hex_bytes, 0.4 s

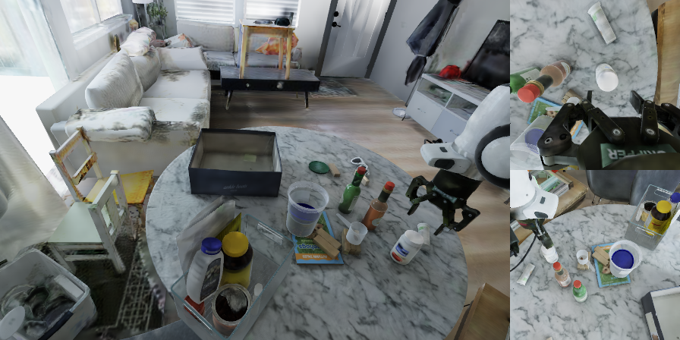R 463 451 412, -2 100 -1, 48 0 -88, 68. Camera 607, 5 61 79, 100 -8 0

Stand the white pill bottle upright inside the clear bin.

8057FD87580A8137E03A6
